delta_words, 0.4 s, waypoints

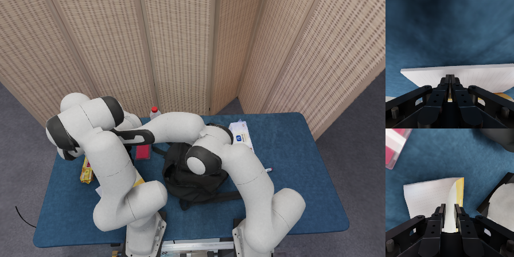R -302 1057 452, 13 88 -46, 58 -44 -68, 16. L -412 1134 414, 40 71 -58, 82 1 58, 1. Camera 1160, 1 84 55, 100 -1 0

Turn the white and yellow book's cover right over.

R right 5 up 9 near 7 tipnear 2 cw 3 tipright 2 close 16 L left 3 up 12 away 7 tipaway 2 tipleft 1 close 1
